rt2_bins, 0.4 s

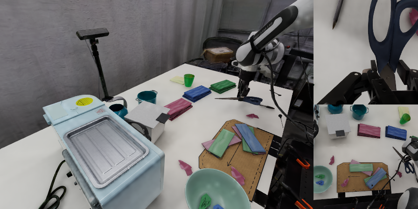R 482 -298 75, -2 0 -100, -44 90 1, 38. Camera 347 580 523, 55 -63 -55, -76 -65 0

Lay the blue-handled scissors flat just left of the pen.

0 72 85 111 128 128 52 254
